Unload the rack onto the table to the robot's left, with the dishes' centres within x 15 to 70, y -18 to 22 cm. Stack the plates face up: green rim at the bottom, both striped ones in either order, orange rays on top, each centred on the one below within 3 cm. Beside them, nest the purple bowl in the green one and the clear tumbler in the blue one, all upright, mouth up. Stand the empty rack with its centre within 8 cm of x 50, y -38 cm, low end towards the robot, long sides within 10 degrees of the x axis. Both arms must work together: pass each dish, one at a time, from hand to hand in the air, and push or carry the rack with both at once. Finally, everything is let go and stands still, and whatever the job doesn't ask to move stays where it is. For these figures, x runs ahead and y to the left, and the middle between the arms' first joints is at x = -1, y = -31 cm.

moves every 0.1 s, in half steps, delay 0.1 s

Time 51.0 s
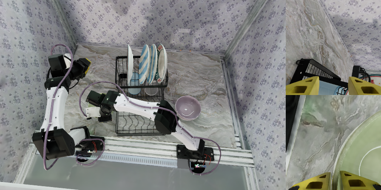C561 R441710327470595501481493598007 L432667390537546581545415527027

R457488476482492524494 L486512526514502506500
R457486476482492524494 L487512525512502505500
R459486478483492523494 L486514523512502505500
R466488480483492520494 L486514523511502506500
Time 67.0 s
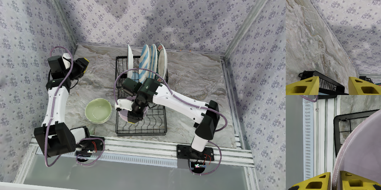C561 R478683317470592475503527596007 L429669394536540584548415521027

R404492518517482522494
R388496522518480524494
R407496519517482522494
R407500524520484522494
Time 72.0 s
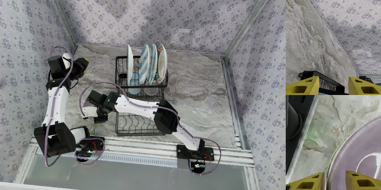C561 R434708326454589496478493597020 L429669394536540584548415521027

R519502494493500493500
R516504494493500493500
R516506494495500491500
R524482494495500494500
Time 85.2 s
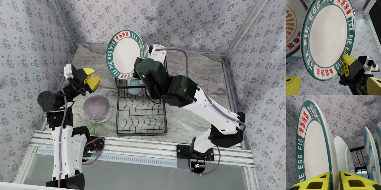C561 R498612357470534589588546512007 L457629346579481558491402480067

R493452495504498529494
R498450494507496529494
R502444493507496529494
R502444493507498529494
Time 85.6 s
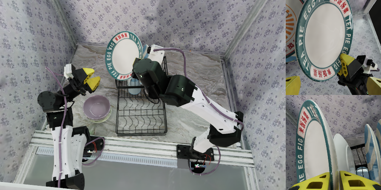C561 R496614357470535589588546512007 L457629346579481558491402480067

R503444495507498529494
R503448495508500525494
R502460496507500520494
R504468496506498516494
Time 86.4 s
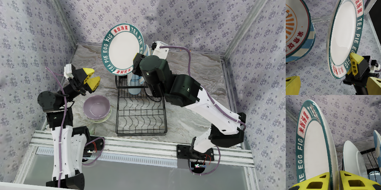C561 R498606356465527590581557514007 L457629346579481558491402480067

R496510501
R496510501
R496510501
R496510501
R496510501
R496510501
R496510501
R496510501
R496510501 L516498518
R496510501 L532496536
R496510501 L528494537
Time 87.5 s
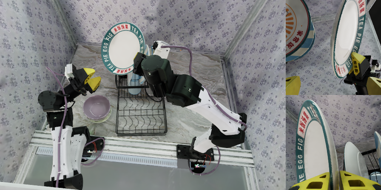C561 R498605356465527590581557515007 L460630346582481554490402481067

R496510501 L520486549503488503500
R496510501 L514476546505484503500
R496508501 L523468535510488502500
R499506501 L518468529510490502500
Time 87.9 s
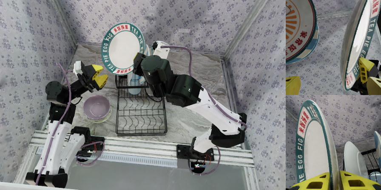C561 R498606356465527590581557515007 L465631352582484555491402485067

R499506501 L511470528510490502500
R499506501 L507468523511490501500
R497506500 L509464516511494501500
R499504501 L511464512511496498500
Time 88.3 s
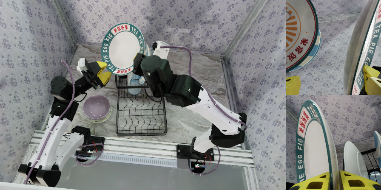C561 R498606356465528590581556514007 L468631356580485558492401485067

R499504501 L511462512511496498500
L511460509511498498500
L509458508514498498500
L503456503514498498500
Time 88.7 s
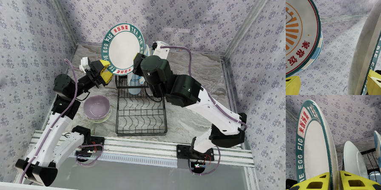C561 R498606356465528590582556514007 L470632358580487559493401487067

L501458499514498498500
L499456496516498497500
L499458496514500498500
L499458496514500498500
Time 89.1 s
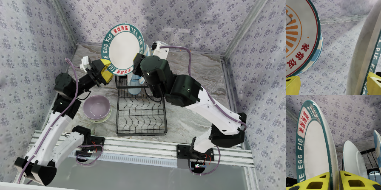C561 R497607356465528589582556514007 L470632359579486559493401486067

L499458496514500498500
L500464494511502498500
L499478496509502498500
L500488497506502498500
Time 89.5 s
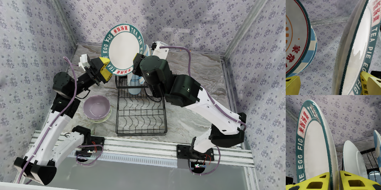C561 R497607356465528589582556514007 L470627358579483559493402482067

L502494496
L502498496
hold
hold
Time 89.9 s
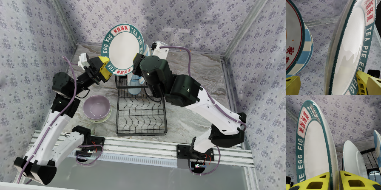C561 R497607356465528589582556514007 L470626358579481558492402479067

L503504500
L501506501
L501506501
L501506501
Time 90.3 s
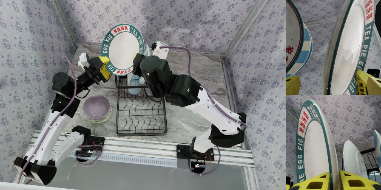C561 R497607356465528589582556514007 L470626358579481558492403479067

L500504503
L500504503
L500504503497500500460
L499504501499498501460
L499504501499498501460
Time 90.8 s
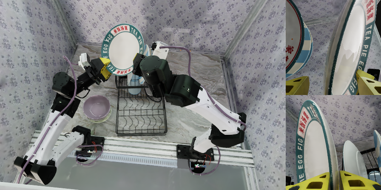C561 R497607356465528589582556514007 L470626358580481558492402480028

L499504501499498501472
L500502500500500500483
L499496496503500500493
L499496496503500500493
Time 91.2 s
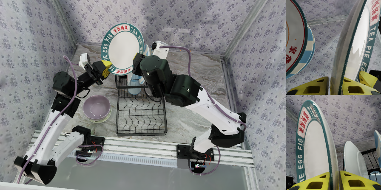C561 R497606356465528590581556514007 L470627359579483558492402481007

L499496496503500500493
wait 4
R501502499500500500522
R501502499500500500522
R501504499499500499517
R504510499 L499486499506498498493
R504510499 L497482497509498498494
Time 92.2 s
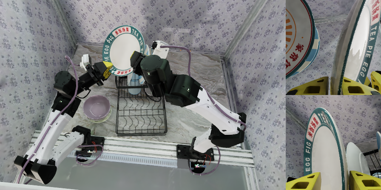C561 R497605356465526590580558515027 L471629359580486558494401485007

R503510497 L497482497509498498494
R508506482 L496482498509498498494
R515502465 L497482497507498496494
R524494446 L482480519503490495494
R535484431 L466480541500480492494
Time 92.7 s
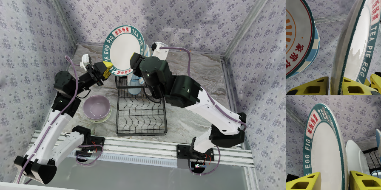C561 R497606353464528589581557515027 L471629359580486558494401484007

R540482437 L450484564494472490494
R542486454500508497500 L442486573491468487494
R537496470500510494500 L442486570490470485494
R525520486502512485500 L442486565491470487494
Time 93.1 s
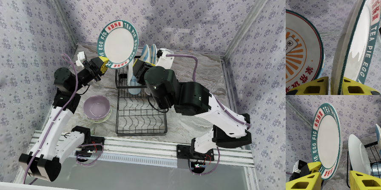C561 R500602344462526588579559517027 L464632370571488569494401489007

R514540498505512479500 L443486559495472488494
R511554506506512473500 L441486560495472488494
R505542506505510479500 L458476540500480492494
R500544506510510478500 L459480539500480492494
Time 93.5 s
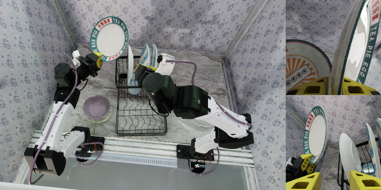C561 R501608343468529590584552513027 L454638383558495581493400499007

R500556508514510474500 L457484539500480494494
R498574510516512467500 L448492549498476494494
R498548507513510475500 L457484539500480494494
R500542506515510478500 L457488539500480494494
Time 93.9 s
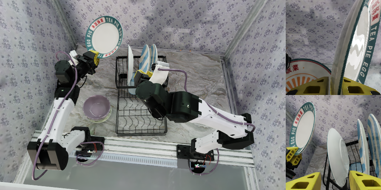C561 R500619344475529592591540512027 L448643390548501588492400505007

R504550504517512477500 L457490539500480497494
R505574503517514468500 L448500547497478497494
R503552503516512475500 L460492536500482497494
R507548502517512477500 L458494534501482499494
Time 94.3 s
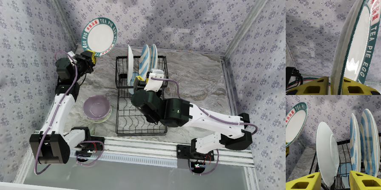C561 R499628345481526595595530511027 L442649396540507591492401511007

R513552502517514477500 L458496534503482500494
R514572501517516471500 L452508543499482501494
R511552501514512477500 L461500535501484501494
R508534512511510482500 L461504535500484503494
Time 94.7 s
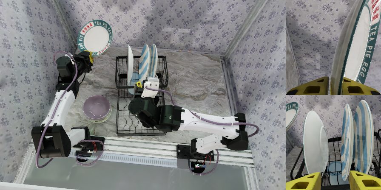C561 R499640345489522597598516507027 L434657403530515594490402519007

R510520523511508488500 L461504535501484504494
R511526533511508488500 L455516540497482505494
R511524528508508488500 L463504533501486504494
R507510517505506490500 L461504532502486506494
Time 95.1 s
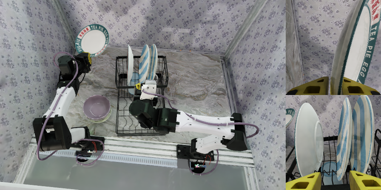C561 R499643348492519598599512506027 L429665407523522595490404525007

R502500506503502495500 L460506533501486507494
R504504504502502493500 L455518540500484508494
R505508506502504493500 L465506533501488507494
R507510505500504492500 L463506533501488507494
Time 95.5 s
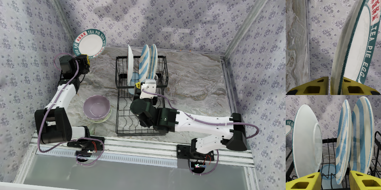C561 R499642348492517598599513506027 L423676412513533594491406534007

R507510505499504493500 L461504535502486509494
R505510503500502494500 L457516541500486508494
R504510502500502494500 L465500536502488506494
R503510500 L462500539504488507494
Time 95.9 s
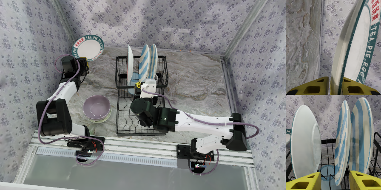C561 R499644349493517598599510505027 L417687415506542591491410542007

L459496542505488509494
L455508548502486509494
L464496540504488507494
L464502540504488507494
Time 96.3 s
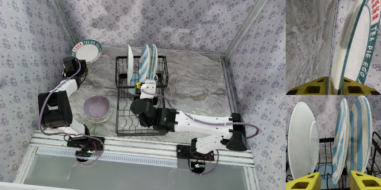C561 R500644349494517598599509504027 L412696418499549587490413549007

L463504543504488507494
L456518550502486509494
L462504542505488506494
L465510539505488506494
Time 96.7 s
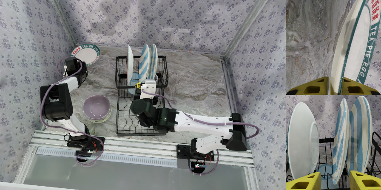C561 R500644349494517598599510504027 L408706421492555583490417554007

L468504539508488506494
L469508544508490506494
L471508542507490505494
L475494538510492505494
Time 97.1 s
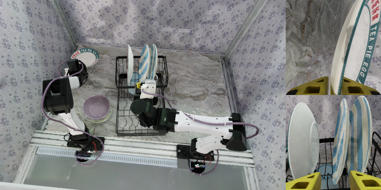C561 R500644349494517598599510504027 L405714423487559580489419558007

L478484536514494504494
L481480533515496502494
L484480533515496502494
L486484529513496502494
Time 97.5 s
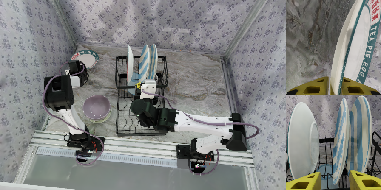C561 R500644349494517598599510504027 L403717424485559580489419558007

L489488526513498502494
L487490525511498501494
L489492523511498501494
L490492522511498501494
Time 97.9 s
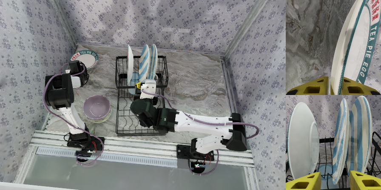C561 R500644349494517598599510504027 L403719425485558580489419557007

L490488519510498502494
L491484516508498500494
L491482516508498500494
L491482516508498500494
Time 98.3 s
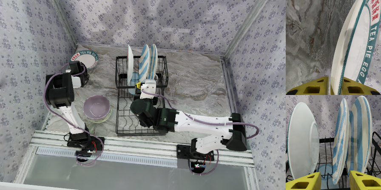C561 R500644349494517598599510504027 L402720426484558580489418557007

L491482516508498500494
L492482515508498500494
L494484514507498499494
L497486511
